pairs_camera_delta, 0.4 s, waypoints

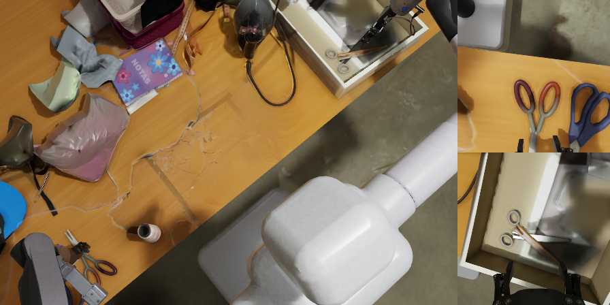R 414 -353 1226, -16 19 97, 60 -76 25, 70. L -405 286 1147, -1 25 97, -66 72 -19, 46. Camera 1241, 0 -25 -97

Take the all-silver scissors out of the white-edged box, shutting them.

R: position x=+3 y=+6 z=+59 rotation rx=+4.3 ry=-4.3 rz=-22.9 | L: position x=+0 y=+0 z=+0 rotation rx=+0.1 ry=+0.0 rz=+0.0 grip=+1
